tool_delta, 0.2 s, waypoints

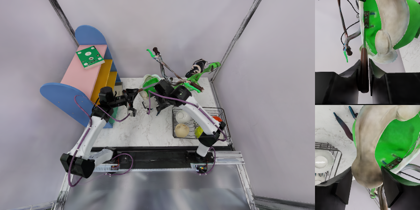R 31 635 439, -34 82 47, -39 -57 72, 56. L -127 601 462, 88 19 44, -16 98 -11, 13. Camera 960, 0 85 52, 100 0 0

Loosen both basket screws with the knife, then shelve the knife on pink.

R499500499500499501459 L504508502492501522487
